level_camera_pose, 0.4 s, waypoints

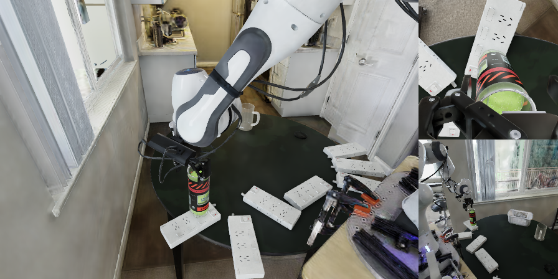R -59 505 536, -4 100 -1, -80 -2 60, 87. Camera 738, 1 55 83, 100 -1 0
R485626384496600499420498560087

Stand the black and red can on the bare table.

R492631393500600500423500564087
